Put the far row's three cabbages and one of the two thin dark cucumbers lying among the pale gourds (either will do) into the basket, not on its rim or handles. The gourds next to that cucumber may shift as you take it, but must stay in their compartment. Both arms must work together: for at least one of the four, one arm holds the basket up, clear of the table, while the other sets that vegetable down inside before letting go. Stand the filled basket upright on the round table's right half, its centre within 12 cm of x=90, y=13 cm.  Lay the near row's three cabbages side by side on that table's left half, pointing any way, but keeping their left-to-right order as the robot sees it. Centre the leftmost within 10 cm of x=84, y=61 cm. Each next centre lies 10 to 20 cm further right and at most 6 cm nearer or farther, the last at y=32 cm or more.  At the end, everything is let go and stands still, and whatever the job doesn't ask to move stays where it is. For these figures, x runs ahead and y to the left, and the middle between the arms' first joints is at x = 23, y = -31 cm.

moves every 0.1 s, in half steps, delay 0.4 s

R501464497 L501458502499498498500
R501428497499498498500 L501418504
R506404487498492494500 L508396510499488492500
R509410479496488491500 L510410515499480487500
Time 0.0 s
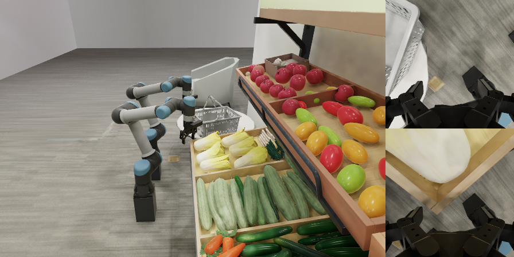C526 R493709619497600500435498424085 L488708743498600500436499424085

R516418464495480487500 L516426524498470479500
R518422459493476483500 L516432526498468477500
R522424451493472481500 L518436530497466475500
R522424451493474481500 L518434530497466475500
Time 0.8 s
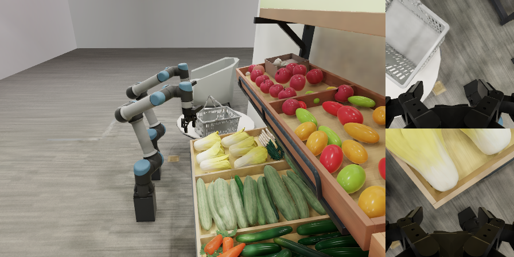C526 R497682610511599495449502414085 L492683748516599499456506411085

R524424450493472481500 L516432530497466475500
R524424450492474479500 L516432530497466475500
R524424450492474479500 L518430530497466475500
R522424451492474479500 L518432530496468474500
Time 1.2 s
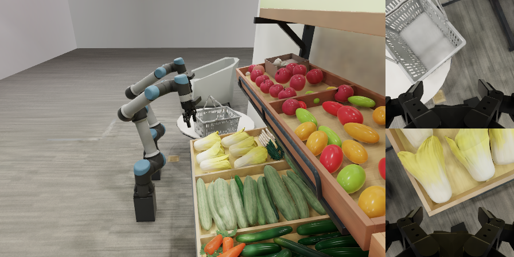C526 R501668602525597493464503407085 L496670753532595502477510403085

R513452467496482489500 L512456519498480484500
R507482484499492496500 L505482507500492494500
R502506499
R502504499
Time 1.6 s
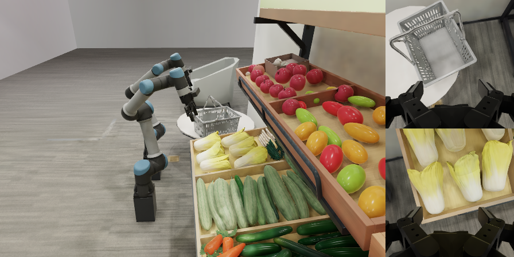C526 R505654593538592493481501402085 L499658759545589508499510400085

R502504499
hold
hold
hold
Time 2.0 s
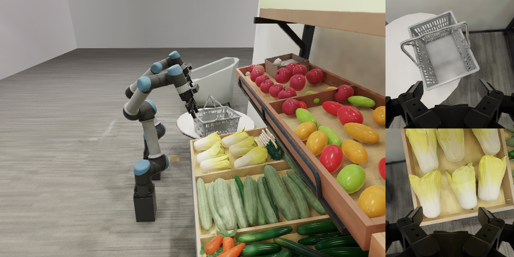C526 R506649590542591494486500401085 L500654760549587511506509401085

hold
L502502499
L506504500501504502500
L514508497502510506500
L522510496506516510500
L530512495508522514500
L538514498508528516500
L545520500507532517500
L550522502507536517500
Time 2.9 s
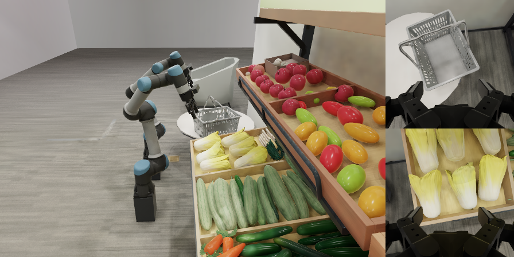C526 R506649590542591494486500401085 L501655760547588510502510401085

L553526503507538519500
L559528507505542519500
L563534512503544518500
L567536517500546517500
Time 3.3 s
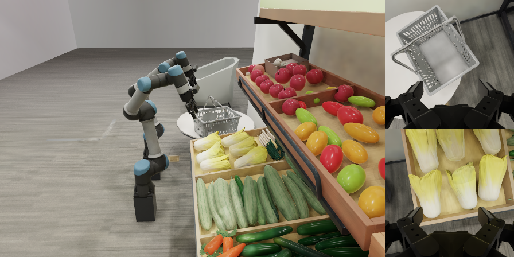C526 R506649590542591494486500401085 L508658759540591507483514402085

L567540523499546515500
L568540527497546514500
L568542531494546511500
L566542537490546508500
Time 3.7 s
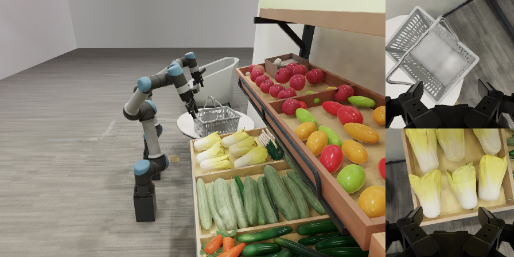C526 R506649590542591494486500401085 L519664760530595500457514411085

L563544540490544506500
L560544543491540504500
L555542543490536502500
L549540543489534500500
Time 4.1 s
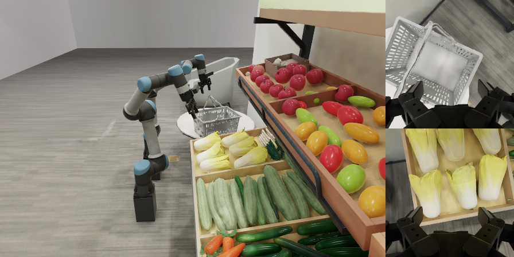C526 R506649590542591494486500401085 L531671765520597490432507427085

L542536542489530500500
L536532537490526497500
L528526532492520497500
L520520524495514498500
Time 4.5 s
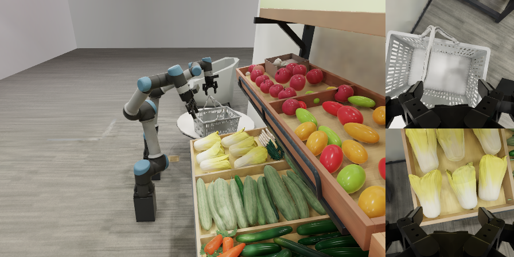C526 R506649590542591494486500401085 L542679772514597480416501446085

L513512516497508499500
L508504510
L502500506
hold
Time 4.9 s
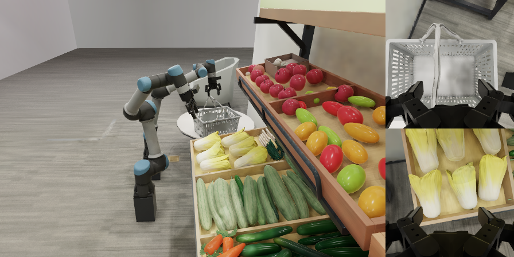C526 R506649590542591494486500401085 L548684778512595472408500460085

hold
hold
R500500496
R508502486501508502500
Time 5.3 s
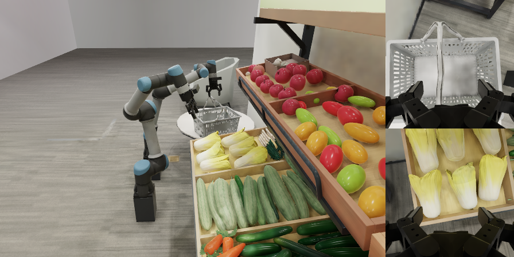C526 R506649590542591494486500401085 L549685779511595471407500462085

R516504470503516503500
R529506454506526504500
R538508438506530504500
R547512428506538504500
R554516417506544504500
R561522410506550504500
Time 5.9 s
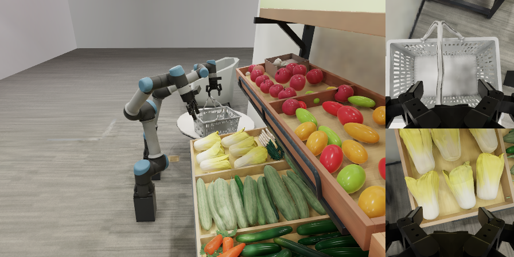C526 R508650587540591493480501402085 L549685780511595471407500462085

R567526403506554504500
R573530401503556503500
R577534399503558501500
R579540399502560499500
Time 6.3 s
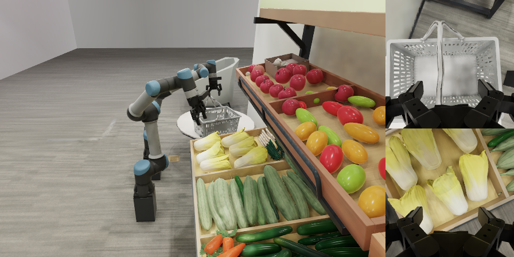C526 R516653574535593488457505410085 L549685780511595471407500462085

R577544401502560499500
R577546406499558498500
R577548412497556497500
R574548420496554495500
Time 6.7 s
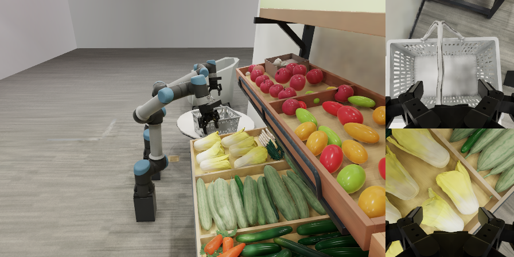C526 R529660556527594480429506430085 L549685780511595471407500462085

R568548426495550493500
R561542436497544493500
R552538446495536493500
R543532457496530495500
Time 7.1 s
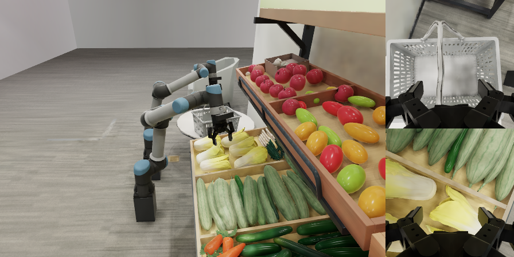C526 R543669539519594472408506460085 L549685780511595471407500462085

R533524468496522495500
R520512479499514496500
R509502490499506498500
R503498497
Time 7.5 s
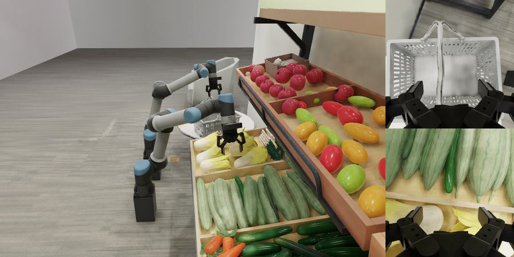C526 R553677528513593466401509486085 L549685780511595471407500462085

R502496499
hold
hold
hold
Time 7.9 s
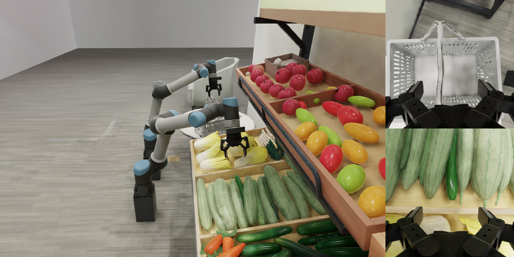C526 R557680525512593464401510494085 L549685780511595471407500462085

hold
R502510495499500498460 L502508499500500500471
R503520490500502500460 L504516500500500500471
R504528488500502500460 L507522502500500500472
R502526489500502500473 L507520502500500500486
R502528489500500500488 L507518502
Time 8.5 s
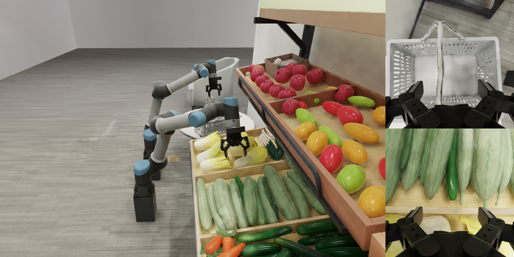C526 R557680525512592464401510494084 L549685780511595471407500462084

R500526489 L505518502
R499514492 L503514501
R499514492 L503516501
R500514494 L503514501
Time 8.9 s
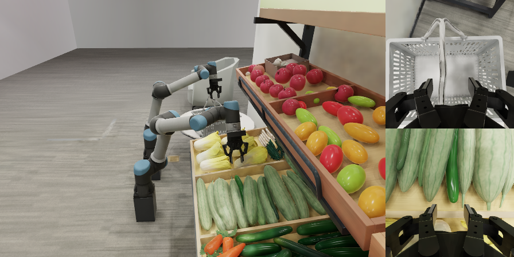C526 R558685523511592463401510495042 L550689780512595471407500462056

R499518492 L503514501
R500516494499502498500 L503512501
R498512494 L502512499
R498512494 L502514499
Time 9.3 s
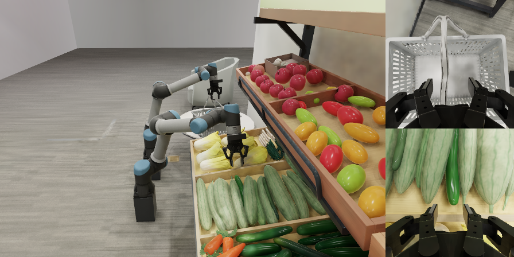C526 R558688522511592464401510495040 L551691780512595471407500462056

R498508494 L502512499
R498508494 L502510499
R499506496 L502508499
R498508494 L502510499
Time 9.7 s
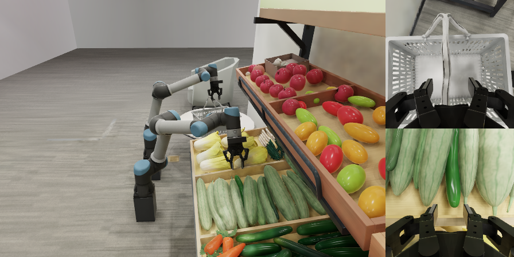C526 R559692521511592463401510496040 L552693781512595471408500462056

R499506496 L500508500
R498508494 L500508500
R499508496 L500508500
R497506497 L500506500
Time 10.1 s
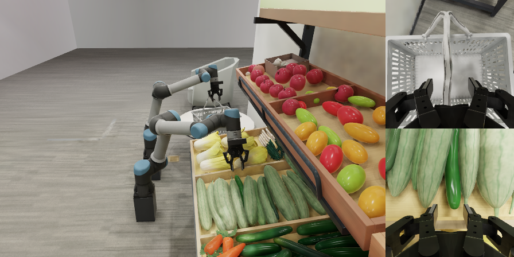C526 R559693520511592463401511496040 L553695781512595471408500462056

R497506499 L500506500
R497504497 L500506500
R499502496 L502508499
R499502496 L500508500
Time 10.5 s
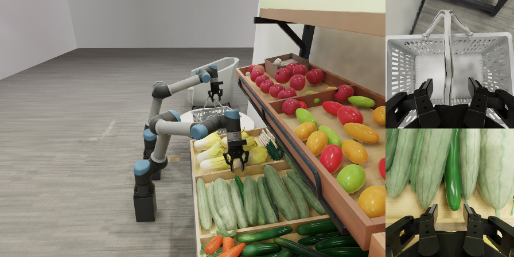C526 R559695519512592463401511496040 L553696781512595471408500462056

R499504498 L500506500
R499506498 L500506500
R499506496 L500506500
R499506496 L500506500
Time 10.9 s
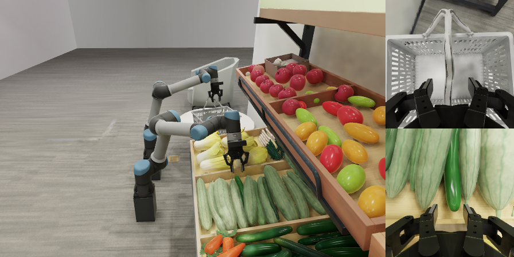C526 R559696519512592463401511496040 L553697781512595471408500462056

R499506496 L500506500
R499506498 L500506500
R497506497 L500506500
R497504497 L500504500
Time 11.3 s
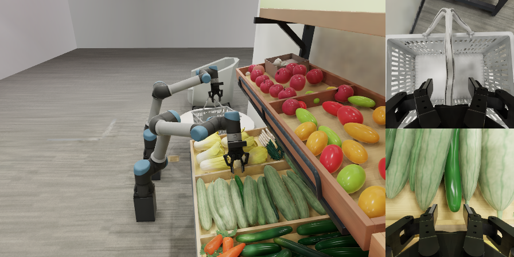C526 R559696519512592463401511496040 L554697781512595471408500462056

R497502499
hold
hold
R499506496500502500500
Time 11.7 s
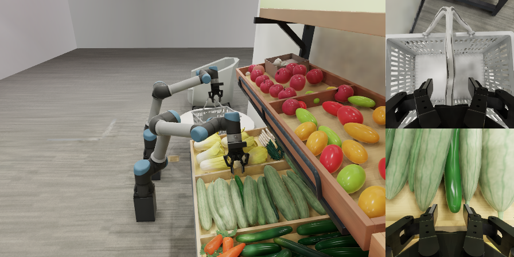C526 R559697519512592463401511496040 L554698781512595471407500462056

R500514494
R501520491
R501520491
R502514493
R502514493
R502516495
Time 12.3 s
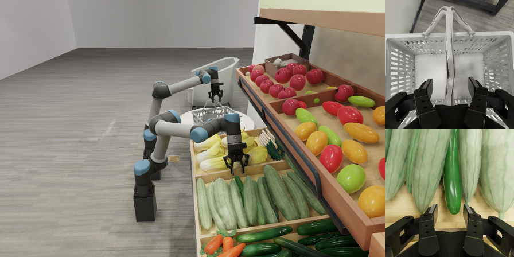C526 R559699518511592463401511496040 L554698781511595471407500462056

R502518493
R502516493
R502514493
R502516495
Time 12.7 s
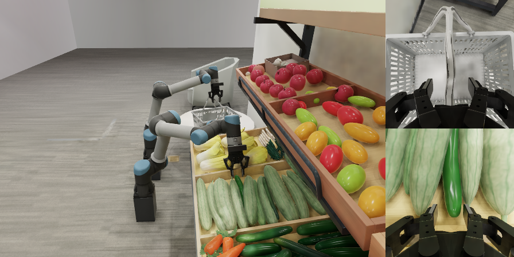C526 R559701517511592463401511496040 L554698781511595471407500462056

R500500500
hold
hold
R501508497
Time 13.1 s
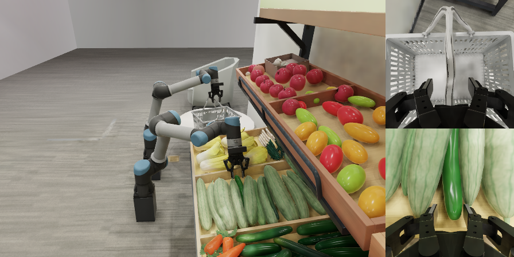C526 R560703516512592463401511496040 L554698781511595471407500462056

R502506499
R502504499
hold
hold
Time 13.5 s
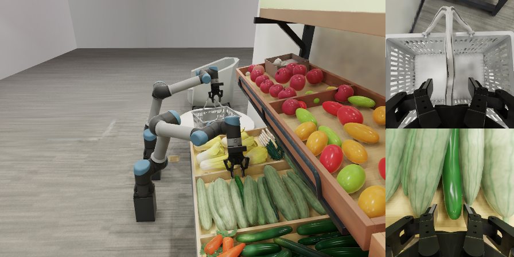C526 R559702516511592463401511496040 L554698781511595471407500462056

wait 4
R501500502
hold
R502504499
R501508497
R501512497
R500512496
R500508496
R500508496
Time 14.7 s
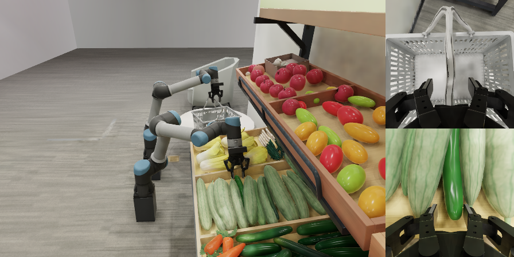C526 R560703516511592463401511496040 L554698781511595471407500462056

R500510496
R500510496
R500508494
R500508494
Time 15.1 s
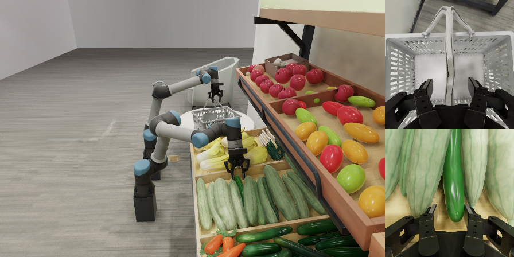C526 R560704516511592463401511496040 L554698781511595471407500462056

R499508492
R500508494
R499508492
R500508494
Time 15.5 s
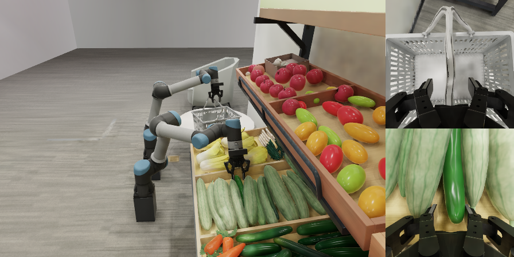C526 R560705515511592463401511496040 L554698781511595471407500462056

R499508492
R500508494
R500506494
R500506494
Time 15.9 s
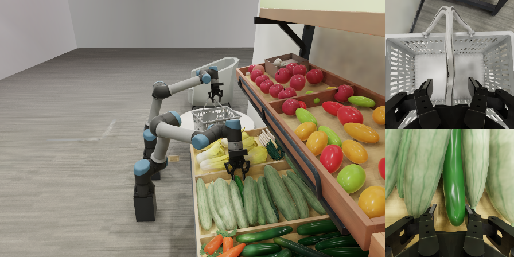C526 R560706514511592463401511496040 L554698781511595471407500462056

R499506492
R499508492
R499508492
R500506494
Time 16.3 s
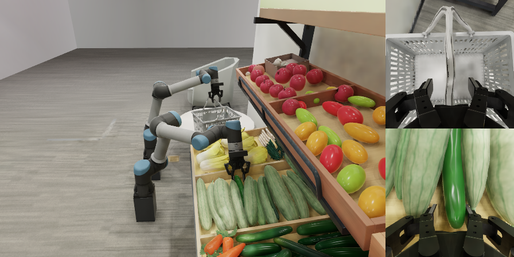C526 R561707514511592463401511496040 L554698781511595471407500462056

R500506494
R500506496
R499506496
R499504496
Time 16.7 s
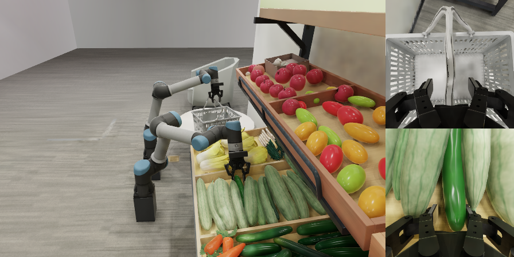C526 R561707513511592463401511496040 L554698781511595471407500462056

R499504496
R499504496
R499504496
R499506496
R499504496500500500460 L500500500500500500460
R499504496500500500460 L500500500500500500460
R497504497500500500462 L500500500500500500460
R498498501501500502475 L500500500500500500460
R498502501501500502476 L500500500500500500474
R498500501501500502476 L500500500500500500483
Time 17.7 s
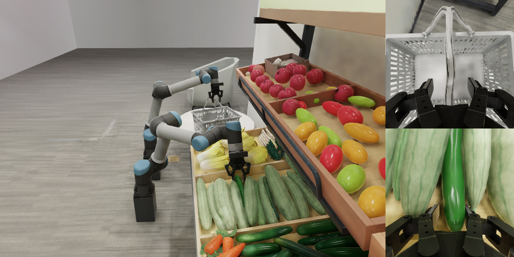C526 R561707513512592463401511496032 L554698781511595471407500462047

R497502499500500500476 L500500500500500500483
L500500500500500500483
R497490499504500500490 L500494500
R495478498509498501490 L500488500
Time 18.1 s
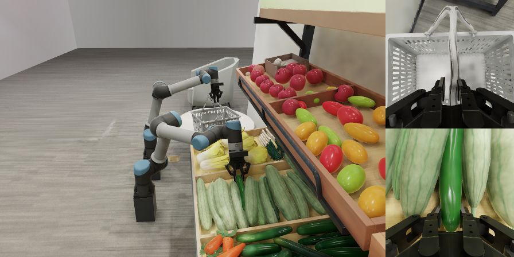C526 R561707513511592463401511496024 L554698781511595471407500462017

R495470498513498501490 L500484500
R494470496513498499490 L502484499
R497472497513498499490 L504484499499496498490
R496472495513498499490 L506484498499492498490
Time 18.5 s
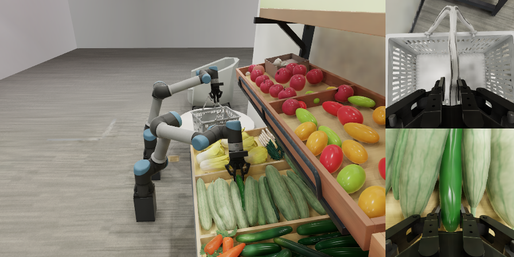C526 R561706513511593464401511496023 L554698781511595471407499462017

R497472497513498501490 L505486496499488498490
R495470498513498501490 L504486494502486499490
R496472500513498499490 L506488493502482499490
R496474501510498498490 L510490492501480497490
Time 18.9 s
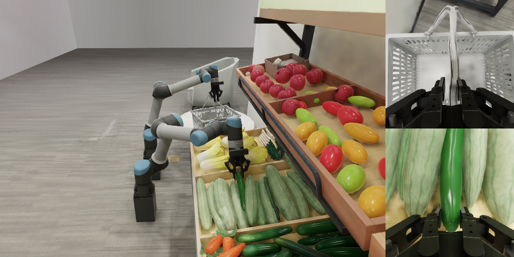C526 R560701513511595472401511496023 L554696781511595471408499461017

R498478505509500496490 L509492490499476498490
R497480510507500497490 L508492488499476498490
R498482516505500496490 L506490489501476497490
R498486518502498495490 L509490490501476497490
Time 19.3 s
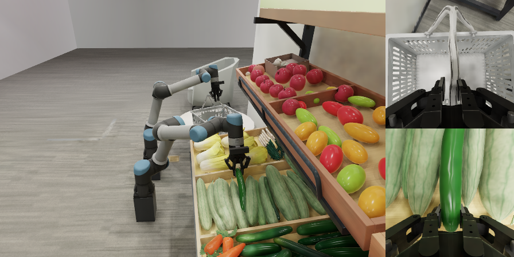C526 R559696513511597480401511496023 L555695781514595473412499452017

R498488522502498493490 L509492490501476497490
R499486526501500491490 L509492490499476498490
R498486529501500491490 L507492491501476497490
R501486530499500492490 L507490491501476497490
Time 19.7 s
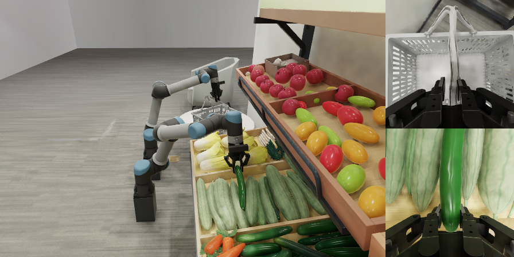C526 R559693515513598484401513496023 L556695779518595475420499440017

R499486530499500492490 L506492489502476499490
R499484530499500492490 L508492488499476498490
R499484530501500491490 L508492488499476498490
R502486532501500491490 L509492490499476498490
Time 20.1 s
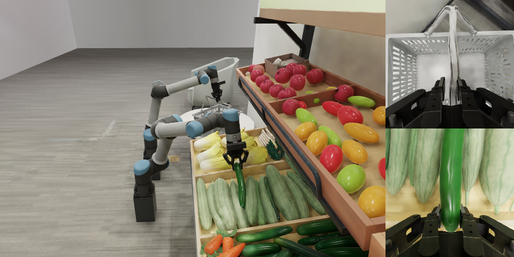C526 R558691519518597485402517496023 L558694778522595478431499428017

R500486532501500491490 L507490491501476497490
R500486532499500492490 L507490491501476497490
R499484530499500492490 L506490489501476497490
R499486530499500492490 L508492488499476498490
